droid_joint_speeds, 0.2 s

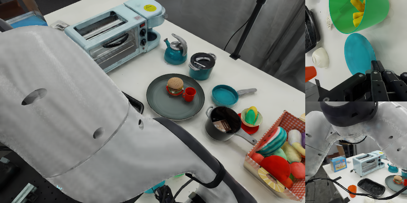R joints -1 38 -47 -122 65 99 104, 404 -220 51, 19 68 -71, -17 -69 -70, 4. Camera 305 -293 688, 41 42 -81, 71 -70 0

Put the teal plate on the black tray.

[0.31, -0.24, 0.03, -0.25, 0.05, 0.27, 0.11, 1.00]
